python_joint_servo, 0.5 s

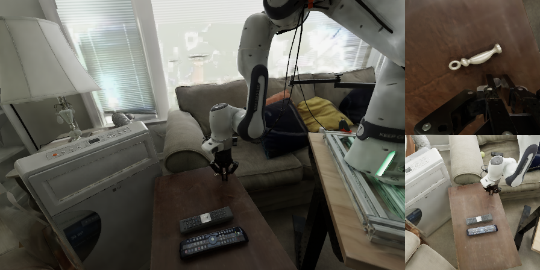R joints -20 52 11 -123 -48 168 -64, 476 -3 14, -4 0 -100, -98 -18 4, 11. Camera 289 581 529, 40 -81 -42, -91 -40 -8
arm.servo_j([-0.346, 0.901, 0.200, -2.141, -0.842, 2.932, -1.111])
arm.gripper.move(0.011)

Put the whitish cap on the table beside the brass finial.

arm.servo_j([-0.313, 0.906, 0.176, -2.129, -0.868, 2.973, -1.076])
arm.gripper.move(0.000)
